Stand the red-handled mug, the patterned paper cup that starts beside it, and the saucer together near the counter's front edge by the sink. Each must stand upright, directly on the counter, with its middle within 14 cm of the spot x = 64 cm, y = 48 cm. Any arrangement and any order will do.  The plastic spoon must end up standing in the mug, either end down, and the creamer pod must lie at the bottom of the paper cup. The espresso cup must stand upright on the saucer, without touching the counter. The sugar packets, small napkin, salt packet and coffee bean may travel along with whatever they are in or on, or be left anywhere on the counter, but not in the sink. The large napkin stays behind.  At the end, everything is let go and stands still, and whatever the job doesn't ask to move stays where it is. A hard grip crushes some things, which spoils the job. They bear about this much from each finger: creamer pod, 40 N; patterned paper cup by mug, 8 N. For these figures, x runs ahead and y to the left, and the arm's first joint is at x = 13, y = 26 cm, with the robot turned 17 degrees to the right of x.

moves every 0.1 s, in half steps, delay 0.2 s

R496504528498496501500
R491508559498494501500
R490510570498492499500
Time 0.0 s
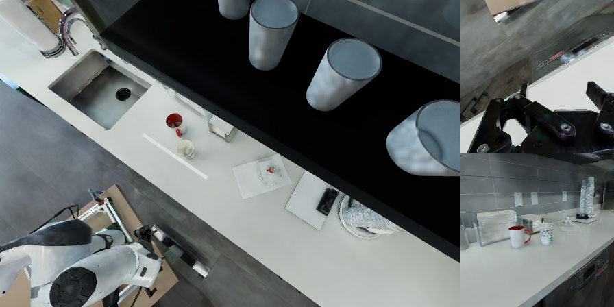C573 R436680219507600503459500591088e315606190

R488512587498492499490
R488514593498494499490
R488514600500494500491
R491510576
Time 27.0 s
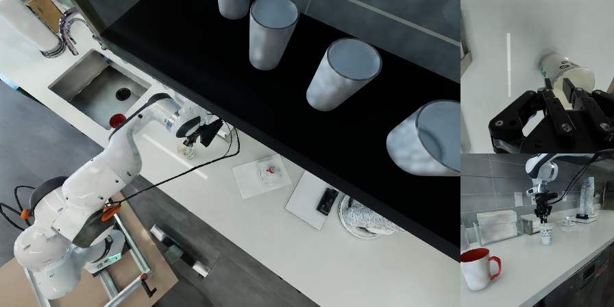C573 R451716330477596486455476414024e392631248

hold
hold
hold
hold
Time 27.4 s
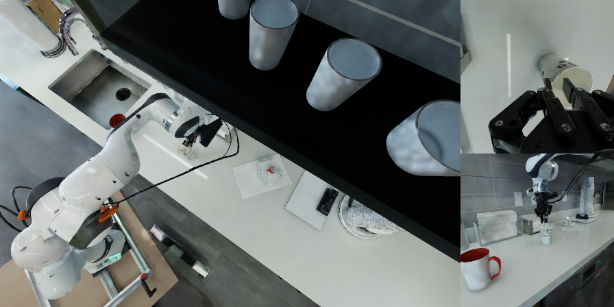C573 R451715329477596486455477414024e392630248

hold
hold
R499502504
R499502504
R499502504
R499502504
R499502504
R499502504
R499502504
R499502504
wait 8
R501498502501500502476
R501498502501500502476
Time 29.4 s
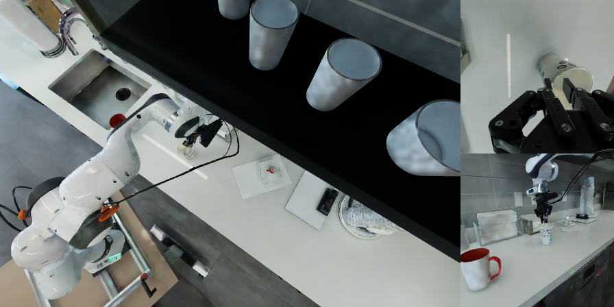C573 R451716329477596486455476414024e392630248

R501498502500500500479
R500498500500500500489
hold
hold
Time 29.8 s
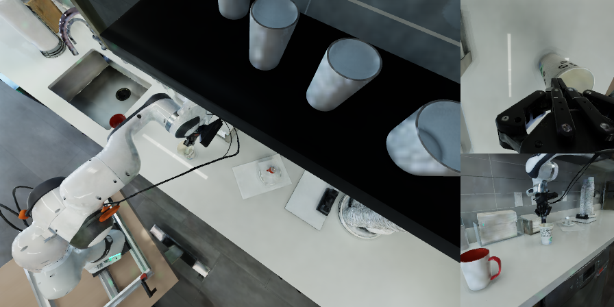C573 R451716329477596486455477414004e392630248

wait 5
R498490494
R496482493
R494472487503500497497
R491462484505500494497
R489454476507500489497
R487452470511500486497
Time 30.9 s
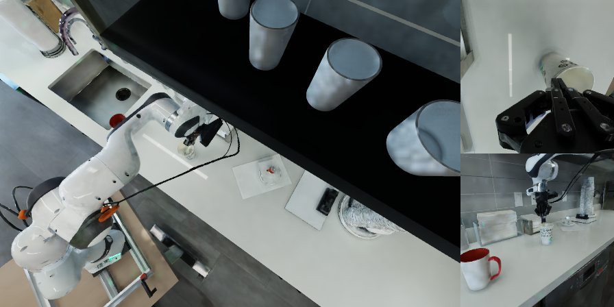C573 R451714330478597487455478414004e391629247

R485452465514500483497
R481452458516500483497
R478452454515500481497
R475454451515500481497
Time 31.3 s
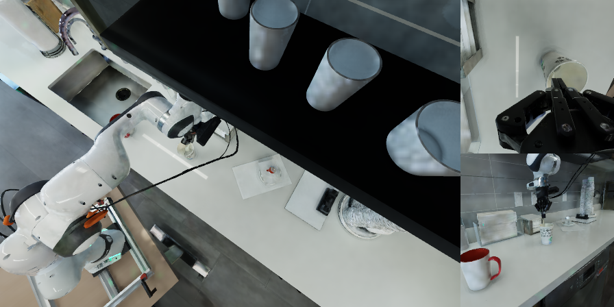C573 R452707330483598492453485413004e387623244

R473454452515498479497
R473456452516498478497
R474456454516498478497
R476456453515498479497
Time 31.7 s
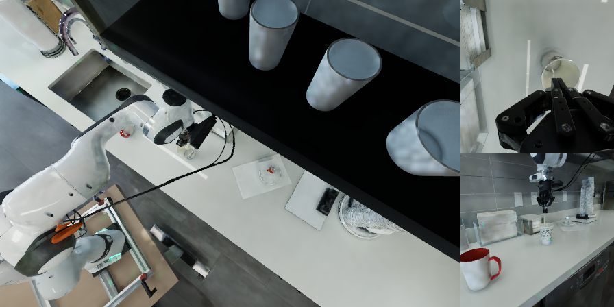C573 R451700327492600500451496413004e379614237

R476456453513498481497
R477454457513498481497
R480454460512498484497
R485454463510498484497
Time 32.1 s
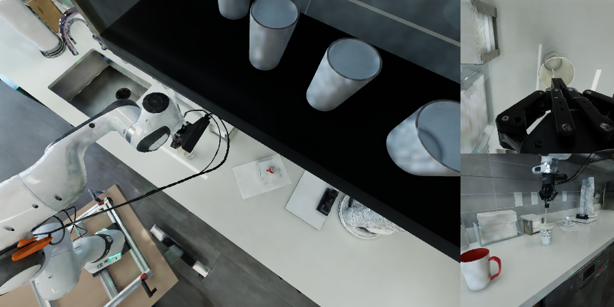C573 R449692324501600508450507414004e369608230

R488454468507498488497
R491454471505498490497
R466470489502496493497
R439488504501496496497
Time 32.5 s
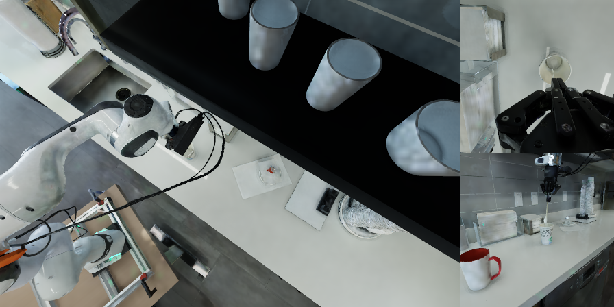C573 R448683322507599513450515415004e362604226

R440504503
R424510510
R417512514495500497497
R410510519495502497497
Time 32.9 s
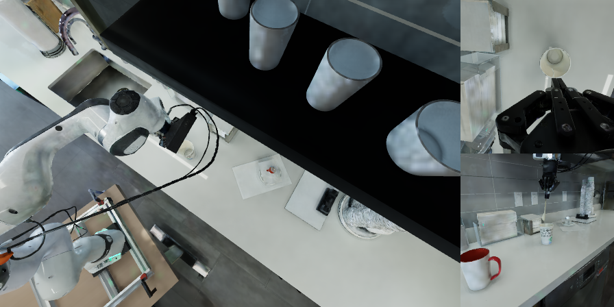C573 R443679324508599515452517414004e358603225

R402510523494502495497
R402508521494504495497
R405508518494504493497
R406508515494504493497
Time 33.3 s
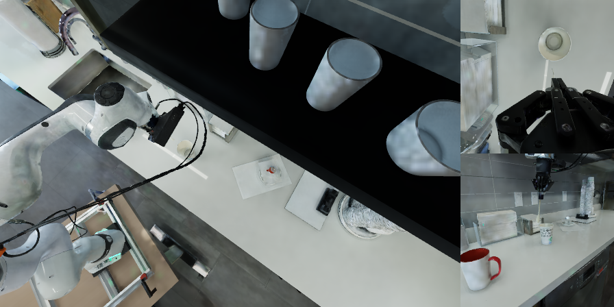C573 R431680330507599514453516413004e355602224

R408510513492502494497
R412510512491502492497
R414510511491502492497
R414510511491502492497
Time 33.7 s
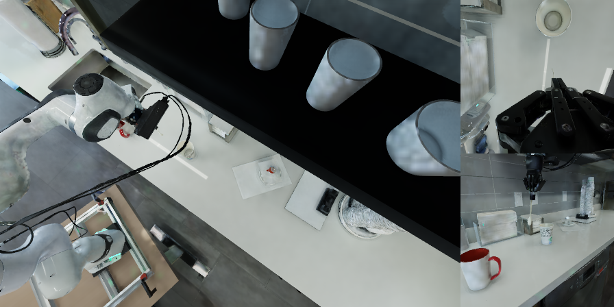C573 R416680336506599514452515414004e351602224

R414510511491502492497
R414510511489502493497
R414510513489502493497
R417508514491504492497
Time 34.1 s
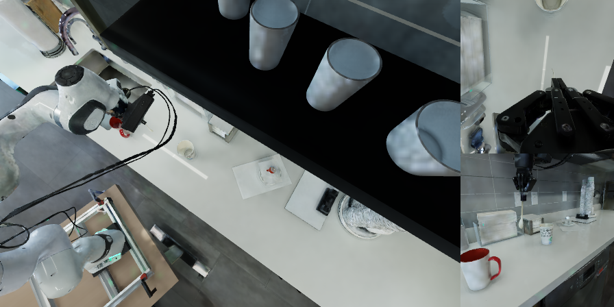C573 R403680342507599513452514413004e349602225

R418508518491504492497
R418506520491502492497
R421506523491502492497
R421506530492502494497
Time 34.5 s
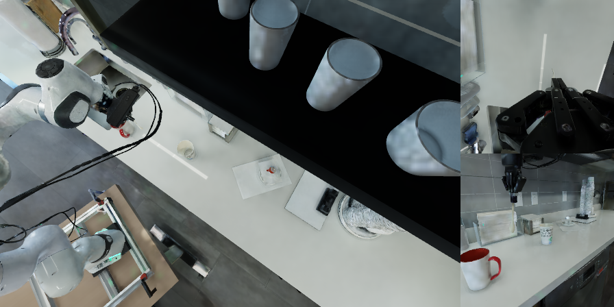C573 R389680346507599511452513413004e347602225

R420508532492502494497
R422508534493502496497
R423508536493502496497
R427508534493502496497
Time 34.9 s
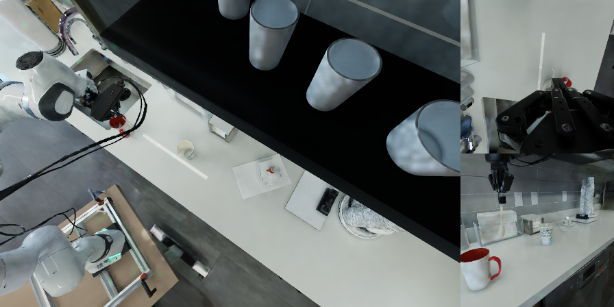C573 R375680350509599509452512413004e346602227

R436506532493502496497
R448506528494502495497
R459506523494500495497
R470506517494500495497
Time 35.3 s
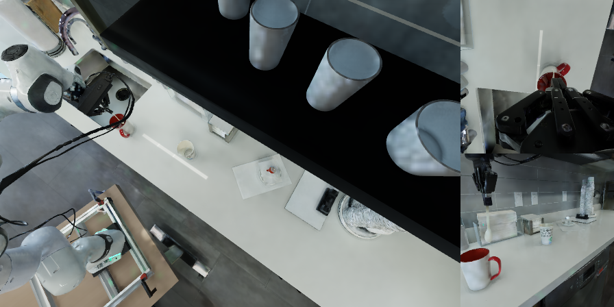C573 R363681355508599507451510413004e348603231

R475504514494500495497
R481504512496502493497
R484504509496502493497
R483504507496502495497
